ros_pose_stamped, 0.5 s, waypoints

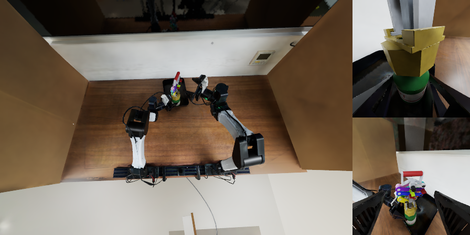R 456 -60 313, 62 78 -4, 78 -62 -3, 96. L 500 33 70, 49 -85 -18, -87 -50 -1, 66. Camera 28 26 910, 37 0 -93, -4 -100 -1
right_pose: {position: {x: 0.4564, y: -0.0602, z: 0.3126}, orientation: {x: -0.653, y: -0.305, z: -0.620, w: 0.310}}
right_gripper: {position: 0.0958}
left_pose: {position: {x: 0.5002, y: 0.0335, z: 0.0703}, orientation: {x: 0.664, y: -0.388, z: 0.555, w: 0.316}}
left_gripper: {position: 0.0655}

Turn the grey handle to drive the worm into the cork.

right_pose: {position: {x: 0.4684, y: -0.0601, z: 0.3126}, orientation: {x: -0.605, y: -0.389, z: -0.587, w: 0.372}}
right_gripper: {position: 0.0961}
left_pose: {position: {x: 0.5003, y: 0.0335, z: 0.0704}, orientation: {x: 0.664, y: -0.388, z: 0.555, w: 0.316}}
left_gripper: {position: 0.0250}
